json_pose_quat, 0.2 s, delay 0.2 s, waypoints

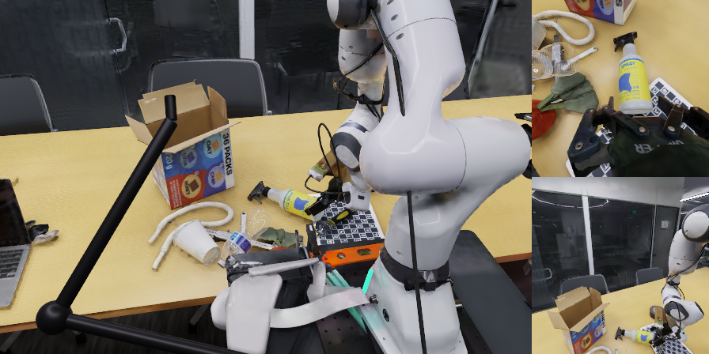R 473 59 63, 44 45 -78, 72 -69 1, 88. Camera -510 338 922, 79 -11 -60, -13 -99 0
{"arm": {"position": [0.473, 0.059, 0.063], "rotation": [0.126, -0.867, -0.370, -0.308], "gripper": 0.088}}

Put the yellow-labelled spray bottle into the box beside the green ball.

{"arm": {"position": [0.477, 0.062, 0.049], "rotation": [0.118, -0.865, -0.379, -0.307]}}
